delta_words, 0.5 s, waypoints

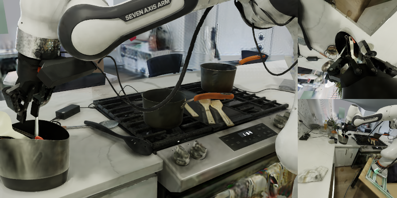R -293 246 615, -33 93 18, -44 1 -90, 32. Camera 459, 0 32 95, 100 0 0

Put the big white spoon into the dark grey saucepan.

R left 19 down 78 away 12 ccw 8 close 1
